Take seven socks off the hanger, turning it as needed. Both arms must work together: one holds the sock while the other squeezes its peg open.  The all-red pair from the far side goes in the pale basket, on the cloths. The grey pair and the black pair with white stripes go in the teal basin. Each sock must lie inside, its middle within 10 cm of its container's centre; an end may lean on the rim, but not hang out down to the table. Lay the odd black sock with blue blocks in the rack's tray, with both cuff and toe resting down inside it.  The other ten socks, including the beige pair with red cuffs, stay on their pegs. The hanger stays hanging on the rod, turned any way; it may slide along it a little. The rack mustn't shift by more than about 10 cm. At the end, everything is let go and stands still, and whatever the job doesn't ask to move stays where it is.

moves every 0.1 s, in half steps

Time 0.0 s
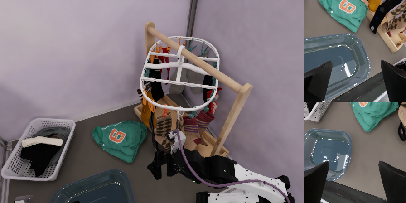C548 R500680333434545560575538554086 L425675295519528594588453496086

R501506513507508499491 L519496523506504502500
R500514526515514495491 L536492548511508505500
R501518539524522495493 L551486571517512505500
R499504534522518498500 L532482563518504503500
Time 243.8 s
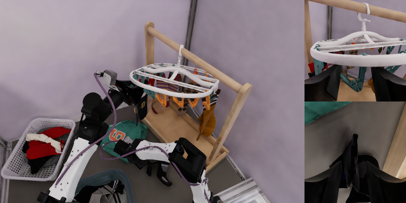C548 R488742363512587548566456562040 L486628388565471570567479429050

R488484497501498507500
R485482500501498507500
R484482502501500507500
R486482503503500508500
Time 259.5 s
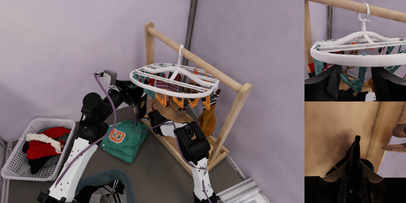C548 R525744421531565569541425552017 L486628388565471570567479429050

R489512491493498501490
R494510493
R498510495
R500510496
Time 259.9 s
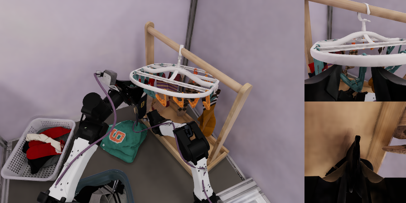C548 R524744420531566568540426554017 L486628388565471570567479429050

R500510496
R500508496
R500508496
R500508496
R500508496
R500508496
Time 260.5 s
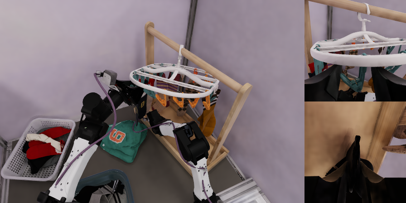C548 R524744420531566568541426553017 L486628388565471570567479429050

R500508496
R500508496
R500508496
R500508496497498501523
R500508496497498501523
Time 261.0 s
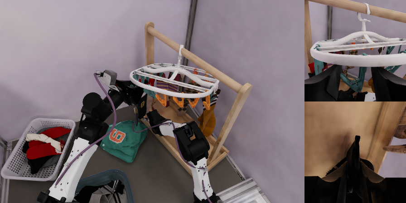C548 R524745420529567568542427554027 L486628388565471570567479429050

R500508496497498501521
R510492502502500494500
R510492502501498492500
R510492502501498492500
R508492501501498492500
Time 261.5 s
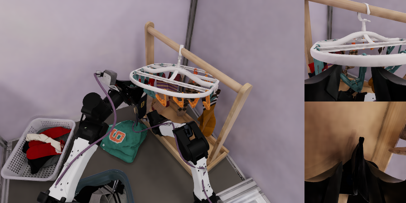C548 R523746420528568567544429554037 L486628388565471570567479429050

R502474486501498492500
R494454467500498494500
R488436452
R480420440
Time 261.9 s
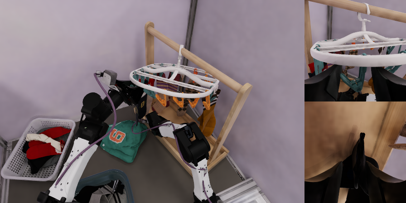C548 R522744415529569566541429557038 L486628388565471570567479429050

R474402437512504507500
R475390440522510520500
R481384451534518534500
R484378465542524544500
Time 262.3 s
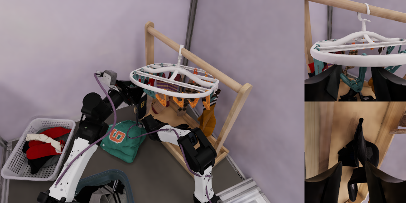C548 R517736404523571567543431558038 L486628388565471570567479429050

R484384472547526548500
R481390473548526551500
R479392474549526553500
R474388478552526557500
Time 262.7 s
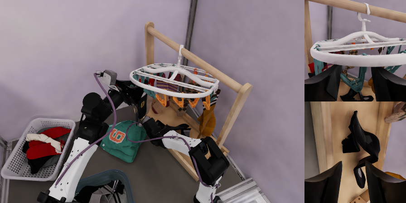C548 R515727395516566573558434547038 L486628388565471570567479429050

R478392476553528559500
R479396472553530561500
R483410463547530563500
R485418457545530564500
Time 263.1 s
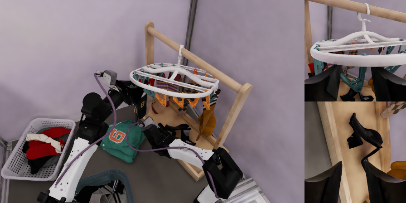C548 R512721387508558581574442534038 L486628388565471570567479429050

R490426452541530567500
R491430449541532569500
R492432447540532571500
R492434447540532571500
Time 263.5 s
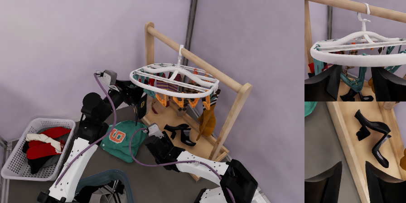C548 R510718375500551586587458524038 L486628388565471570567479429050

R496440472533530557500
R498440478531530554500
R500442480529530551500
R501448472529526549500
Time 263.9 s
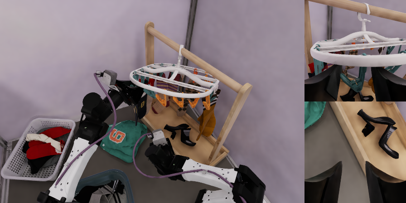C548 R509717368497544590595472517038 L486628388565471570567479429050

R502446484525524543500
R508450490523524538500
R509452493520524534500
R509456489519520532500
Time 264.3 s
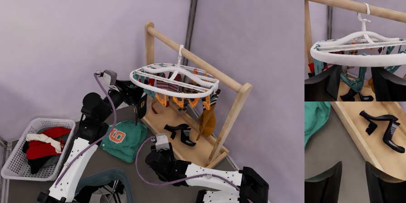C548 R508715364496539592598483512038 L486628388565471570567479429050

R509456489518520529500
R512458492518520529500
R511460494517520527500
R511460494517518527500
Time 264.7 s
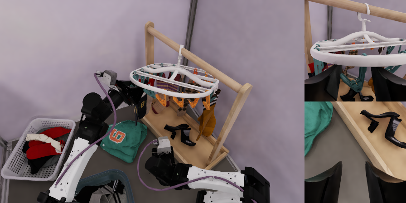C548 R508715361495536593599489509038 L486628388565471570567479429050

R512460498516518524500
R512460503515516521500
R512462507514516519500
R511462509513516516500
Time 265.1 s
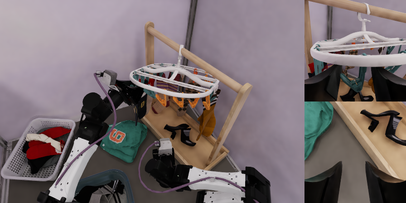C548 R508714359496535594599493507038 L486628388565471570567479429050

R510462508514514514500
R510462508514514514500
R507462509512510514500
R505468509509508510500
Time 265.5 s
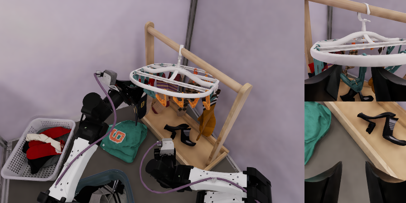C548 R509712360498531595600496503038 L486628388565471570567479429050

R500476506506506507500
R496484505504504506500
R494490504
R495498502
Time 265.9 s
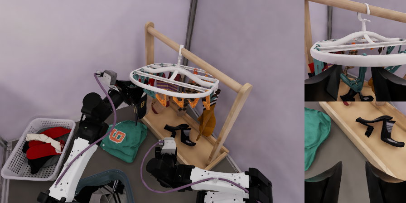C548 R510709360500529596600499500038 L486628388565471570567479429050

R493500501
R493500501
R496500500
hold
